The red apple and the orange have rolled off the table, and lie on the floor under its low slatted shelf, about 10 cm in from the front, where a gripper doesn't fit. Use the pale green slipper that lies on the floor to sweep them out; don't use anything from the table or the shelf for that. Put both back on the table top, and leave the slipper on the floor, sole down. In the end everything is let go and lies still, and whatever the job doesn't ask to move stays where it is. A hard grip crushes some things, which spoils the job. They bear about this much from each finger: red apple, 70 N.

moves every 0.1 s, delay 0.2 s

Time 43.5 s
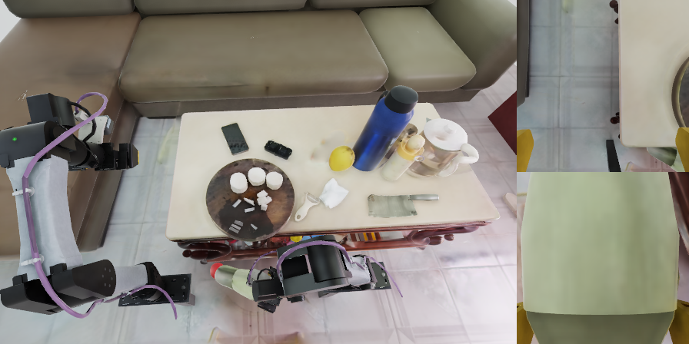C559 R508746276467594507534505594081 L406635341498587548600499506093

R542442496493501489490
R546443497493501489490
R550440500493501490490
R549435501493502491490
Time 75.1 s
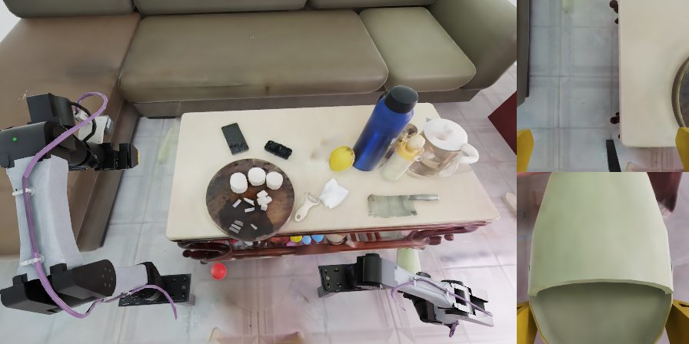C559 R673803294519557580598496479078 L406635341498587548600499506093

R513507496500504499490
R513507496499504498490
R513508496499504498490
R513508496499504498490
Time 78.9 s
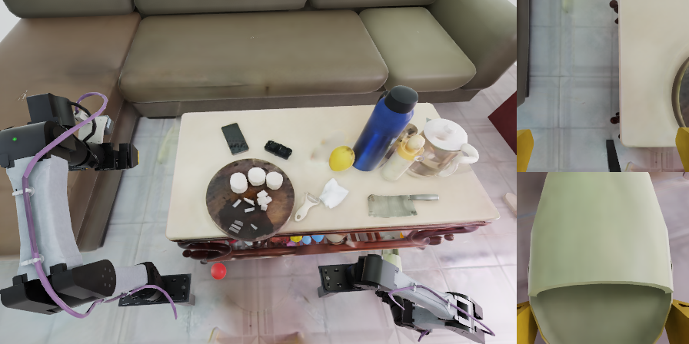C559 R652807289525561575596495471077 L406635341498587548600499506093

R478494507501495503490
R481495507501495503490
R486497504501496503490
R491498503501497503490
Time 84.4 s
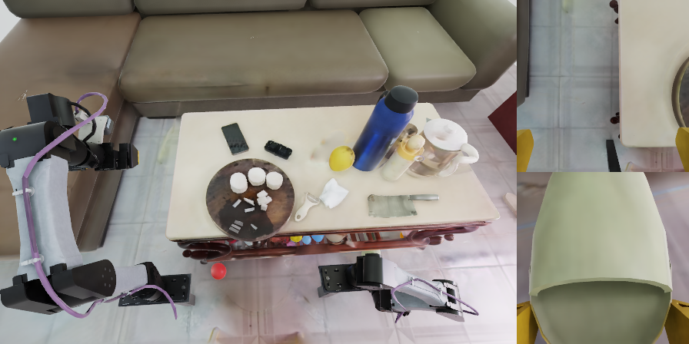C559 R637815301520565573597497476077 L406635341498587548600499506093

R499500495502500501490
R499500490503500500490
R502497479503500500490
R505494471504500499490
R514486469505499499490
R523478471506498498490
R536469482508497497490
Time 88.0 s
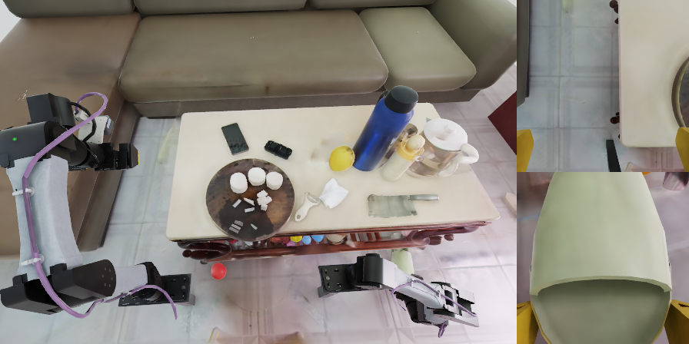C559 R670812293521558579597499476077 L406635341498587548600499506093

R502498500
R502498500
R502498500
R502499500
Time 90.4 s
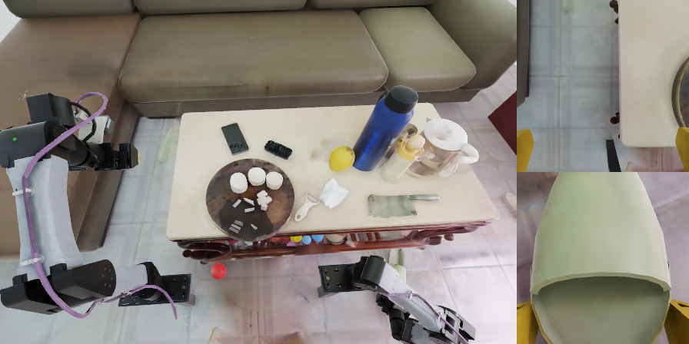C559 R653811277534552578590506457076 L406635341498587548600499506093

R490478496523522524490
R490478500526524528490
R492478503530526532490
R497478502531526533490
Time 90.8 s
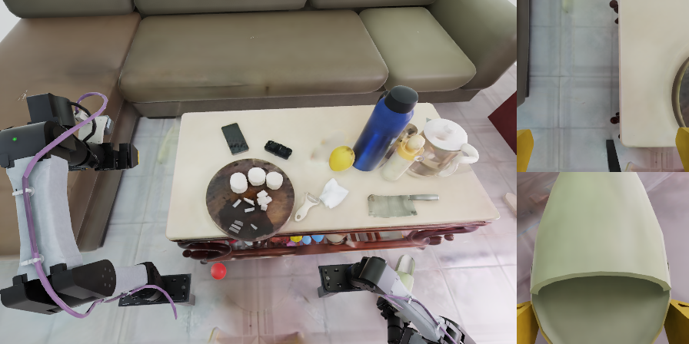C559 R651807272542547578578526442076 L406635341498587548600499506093

R501478500532527534490
R504476498533527535490
R505476497534527536490
R505476498535526537490
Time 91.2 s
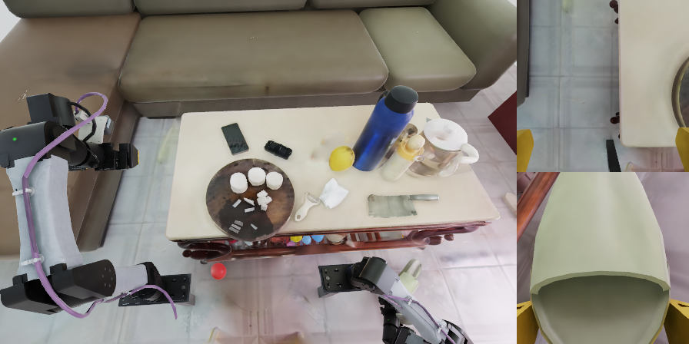C559 R648802274546540579545566440076 L406635341498587548600499506093

R505476498536524538490
R505475499536522539490
R506474500537521540490
R506472502538520541490
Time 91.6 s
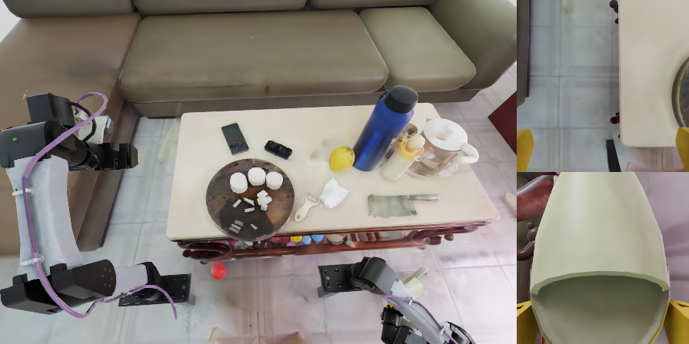C559 R648797275551534579500592460076 L406635341498587548600499506093

R507473504538519541490
R508474506537518541490
R508477506536516541490
R509478507535515541490
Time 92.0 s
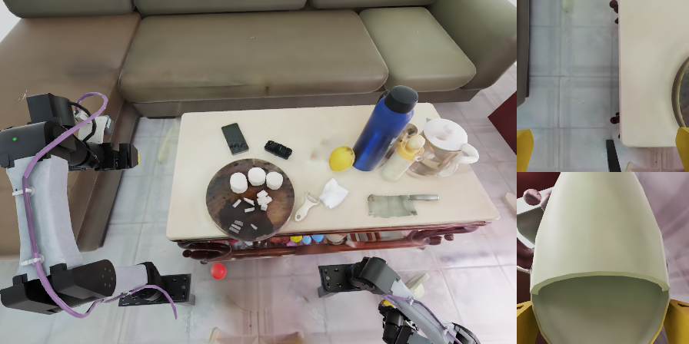C559 R649791276553529579460592493076 L406635341498587548600499506093

R509482505532514539490
R508483505530513538490
R507486504526512534490
R506487503524511531490
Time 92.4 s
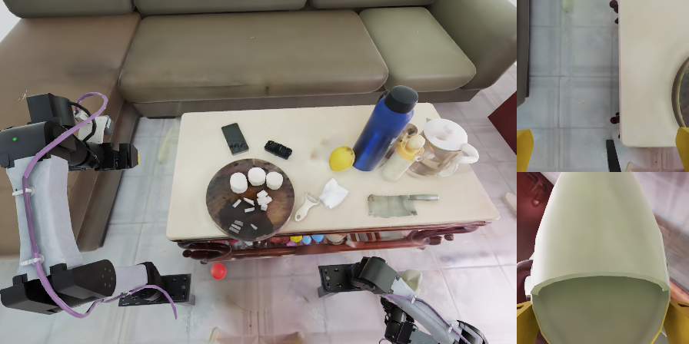C559 R651785278554526580425558532076 L406635341498587548600499506093

R506488503521509527490
R506490502518508523490
R505491502514506519490
R504491503512505515490
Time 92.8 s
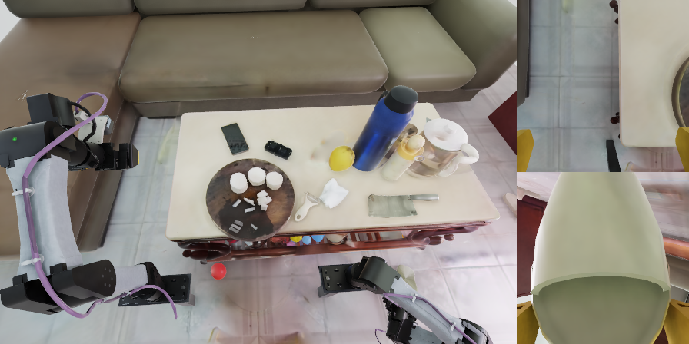C559 R652782279555526580417526549076 L406635341498587548600499506093

R502492503509504511490
R502493502506503508490
R501493502504501504490
R502493502
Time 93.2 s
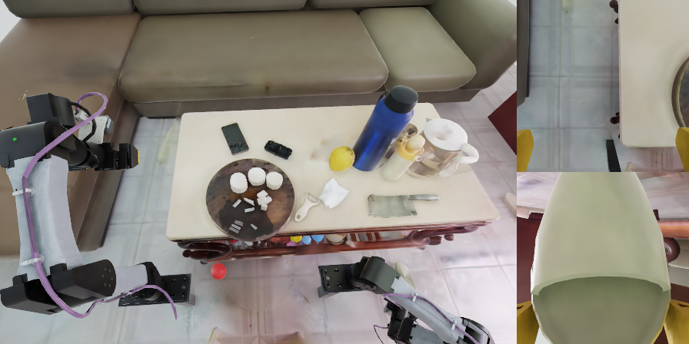C559 R653782279555526579417505556076 L406635341498587548600499506093

R502494502
R502494502
R502494502
R501494501
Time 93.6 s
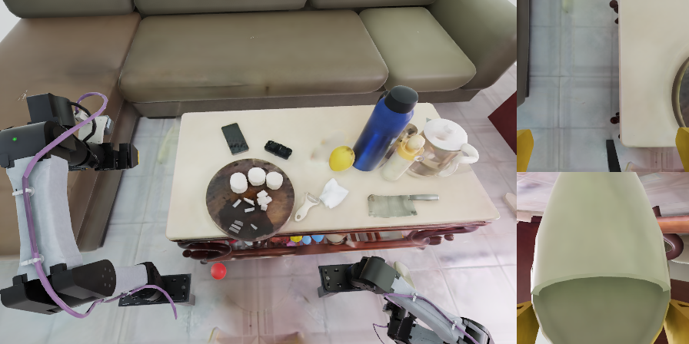C559 R653781279555525579418499557076 L406635341498587548600499506093

R500496501
R499498501
R498500501
hold
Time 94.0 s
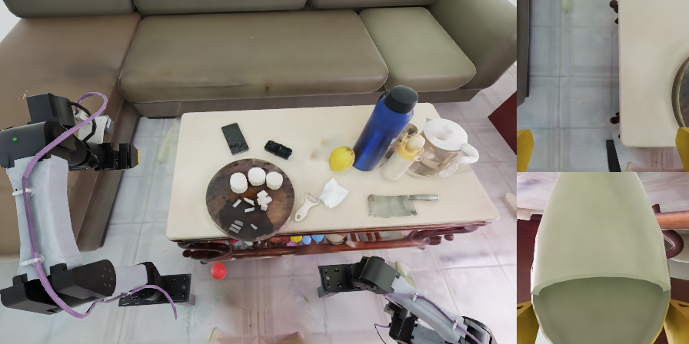C559 R654780279555525580418500557076 L406635341498587548600499506093

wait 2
R499503500
R499506500
R499514499499500501490
R497522499
R493529498498500503490
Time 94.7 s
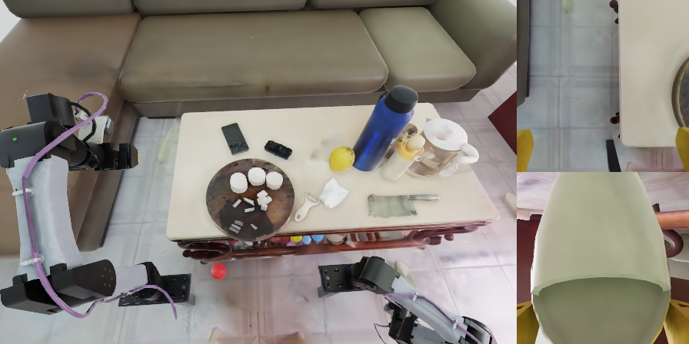C559 R653780279555525580418499557076 L406635341498587548600499506093

R485534501499500506490
R478533503500500509490
R475533501499501510490
R472536498496501512490
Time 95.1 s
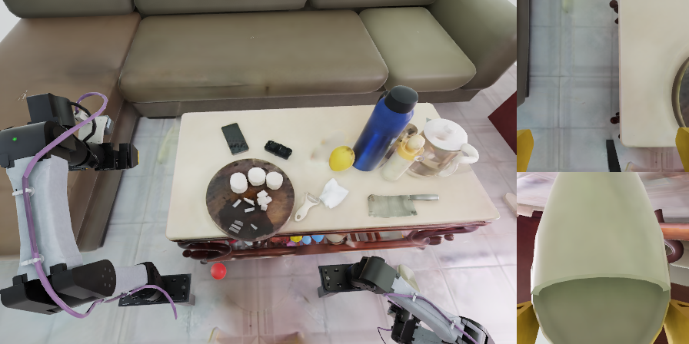C559 R657783277556524580417506556076 L406635341498587548600499506093

R471539496495500513490
R470545493492499515490
R468550492490499517490
R467552494487498518490
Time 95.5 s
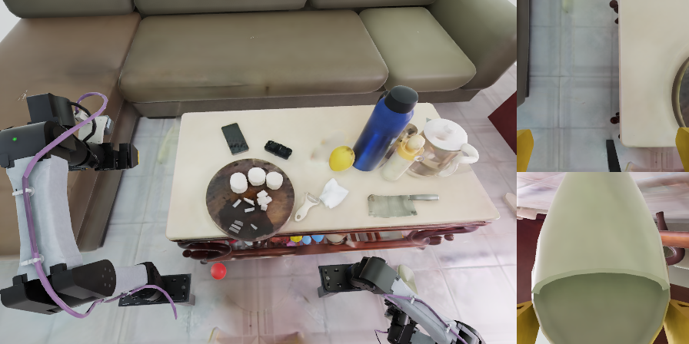C559 R655786275557524579418505558076 L406635341498587548600499506093

R467553497486498520490
R470552501485498521490
R473552504485498521490
R475551505485499521490
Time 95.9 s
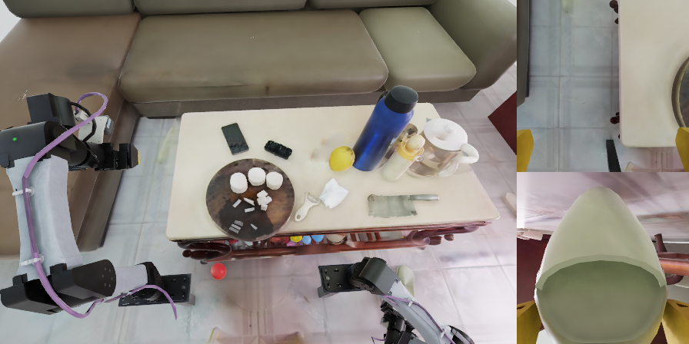C559 R652796269556537574419505558075 L406635341498587548600499506093

R476549506484500520460
R478546508485500519460
R480541506486500518463
R479536506489501516477
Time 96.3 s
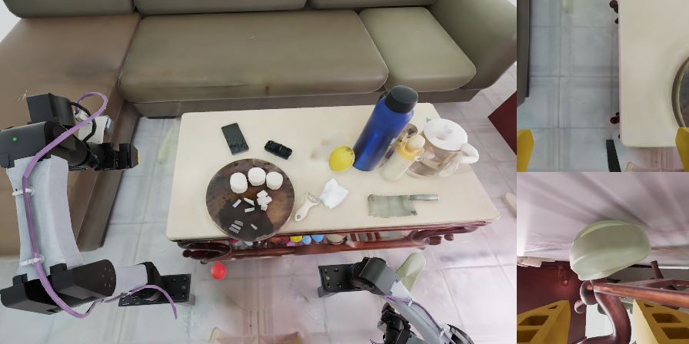C559 R651803267551551570418505557037 L406635341498587548600499506093

R500500500500500500500
R500500500500500500500
hold
R497504499
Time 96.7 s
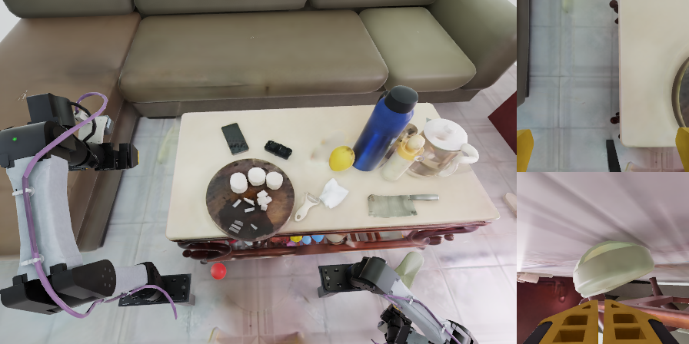C559 R652807268548558566417506556000 L406635341498587548600499506093

R496505498498500503500
R496505498498500503500
R501502495496499501540
R506498491493498499540
R506498493490494496540
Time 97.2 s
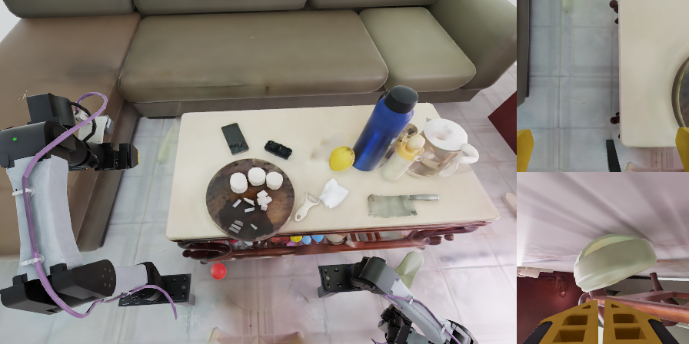C559 R652806268549557566417506556000 L406635341498587548600499506093

R505500495487490494540
R502503499482485490540
R498505503479482488526
R497506505474477485511
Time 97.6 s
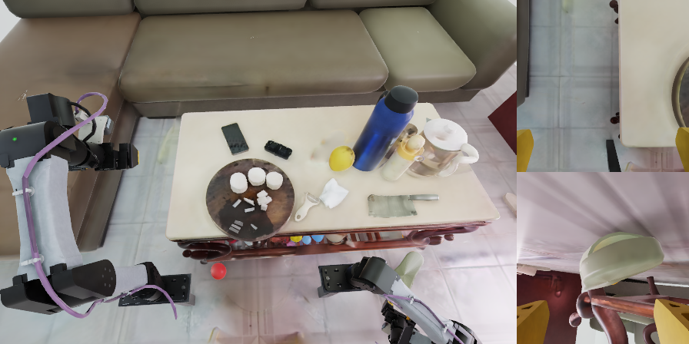C559 R654805267548558565416511553066 L406635341498587548600499506093

R499506503470473482500
R502506501465468477500
R504506498462464474500
R504506497460462472500
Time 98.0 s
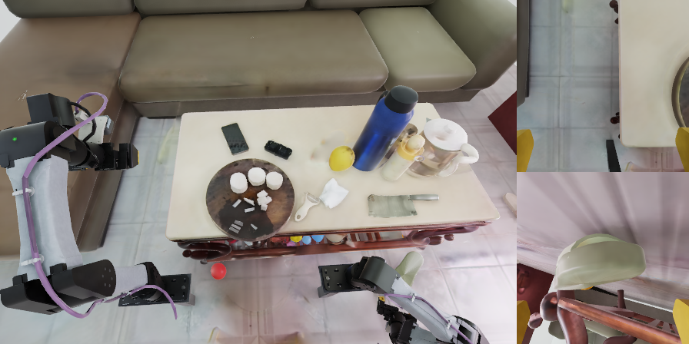C559 R651805271542564564409532528092 L406635341498587548600499506093

R503506496459460471500
R502507496459460471500
R501508496458459471500
R502508495458459471500
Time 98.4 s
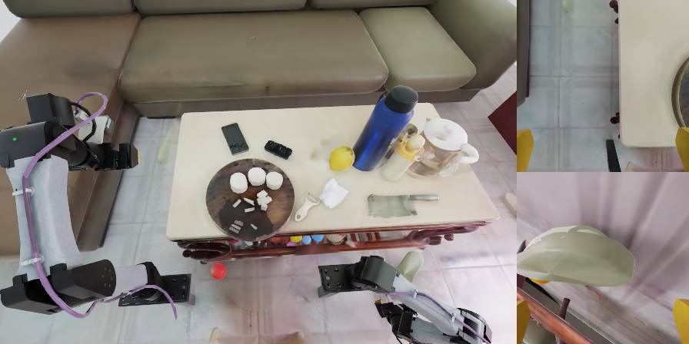C559 R650805273538572559417554488092 L406635341498587548600499506093

R503507495458458471500
R505505493459458471500
R505504492459458470500
R506502491458458470500
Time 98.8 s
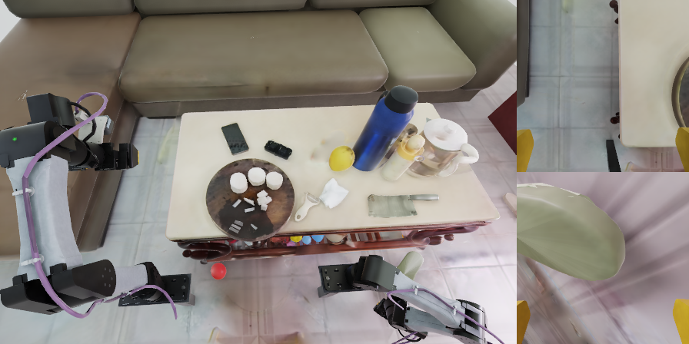C559 R645807277535580549451560437092 L406635341498587548600499506093

R507501491458458470500
R506501493458458471500
R504501494458458471500
R500502496460461474500
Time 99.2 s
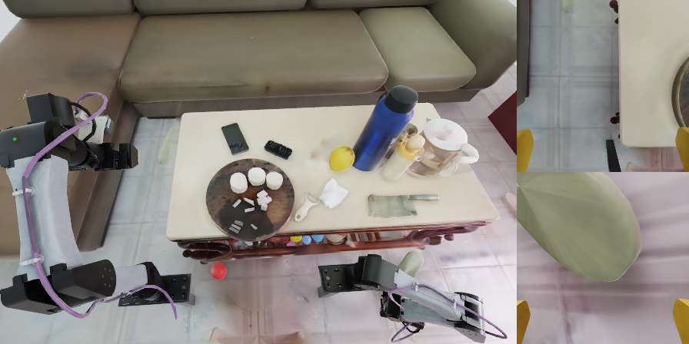C559 R646807277539583540493546411092 L406635341498587548600499506093

R495503498463464476500
R495502498466468479500
R497501497469472480500
R498500497474477483500
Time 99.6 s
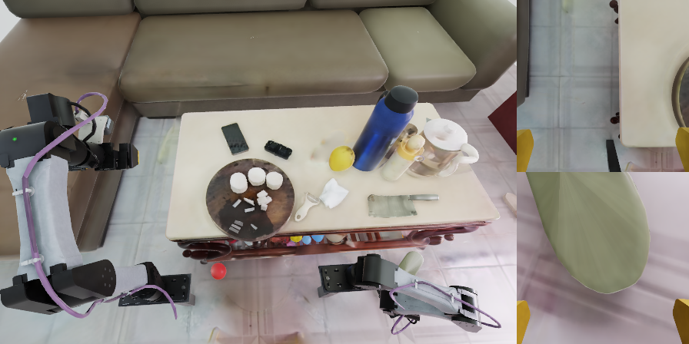C559 R647806278549582530542508410092 L406635341498587548600499506093

R498499497477481485500
R496500497482487489500
R494501497486491492500
R493502497490495495500
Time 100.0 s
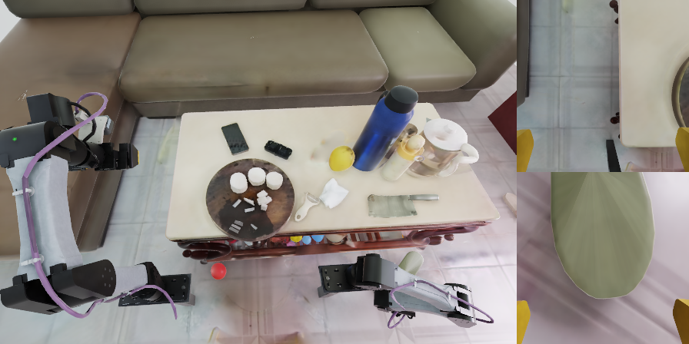C559 R648805278555579526561483423092 L406635341498587548600499506093

R492503498492497496500
R492504498494499497500
R491504498494500498500
R491505498495500499500
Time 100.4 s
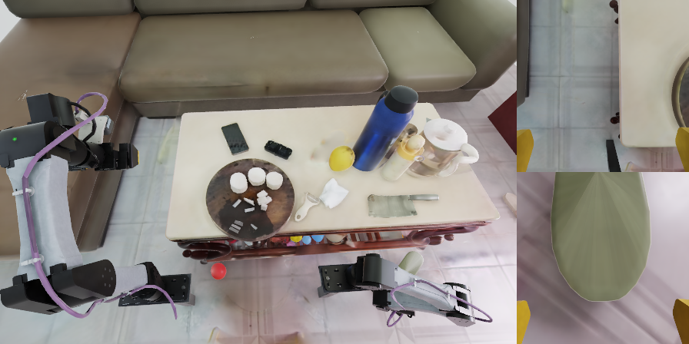C559 R649804278557578525565475428092 L406635341498587548600499506093

R493504498496501499500
R497501498497501499500
R501499498
R502498499
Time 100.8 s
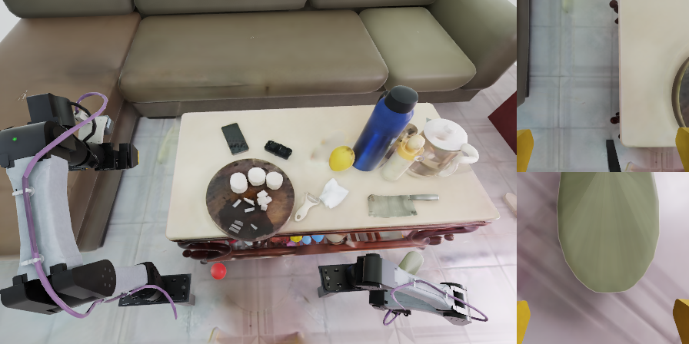C559 R646806278557579523565473429092 L406635341498587548600499506093

hold
hold
hold
hold
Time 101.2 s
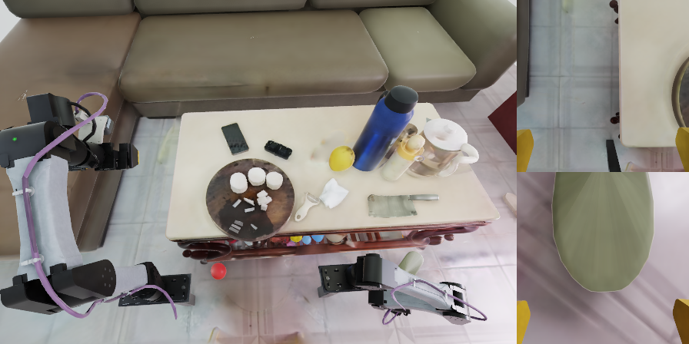C559 R647805277559578521565471430092 L406635341498587548600499506093

R500502501
R501504500
R504509500501500503500
R507515500501500504500
R514524501500499506500
R516530502500500507500
R512535504501500508500
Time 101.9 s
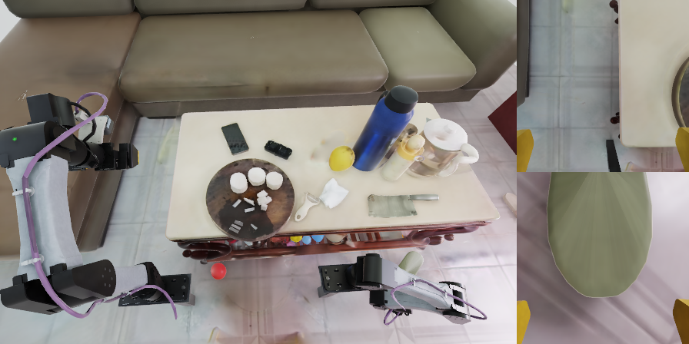C559 R649806277559578521565469430092 L406635341498587548600499506093

R506537505502502508500
R503532508503503509500
R504525511503503508500
R505516510502503507500
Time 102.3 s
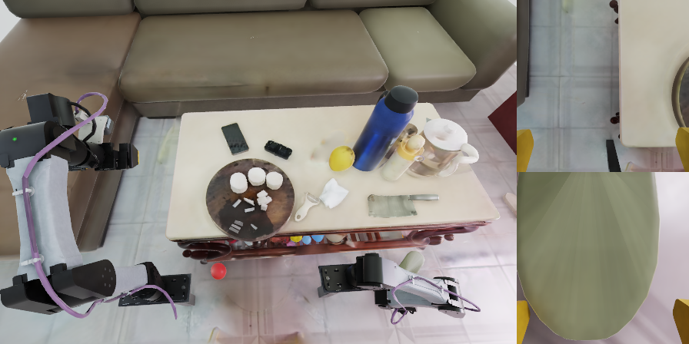C559 R657813278559578521567468433092 L406635341498587548600499506093

R506510506502503505500
R501508502502503505500
R498507500502503505500
R499506500502503504500
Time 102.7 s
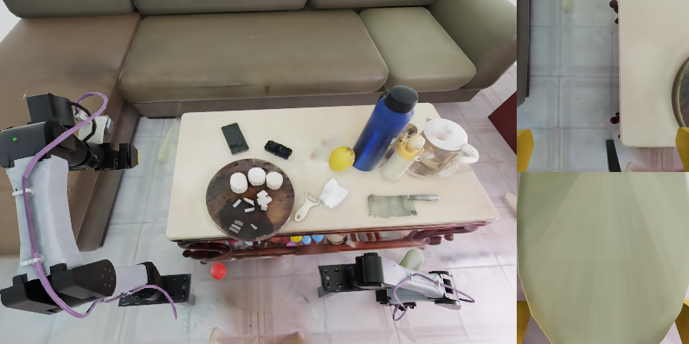C559 R658818282556580521568470433092 L406635341498587548600499506093

R499506500502502504500
R499506500502502504500
R499505500502502504500
R500504500502502503500
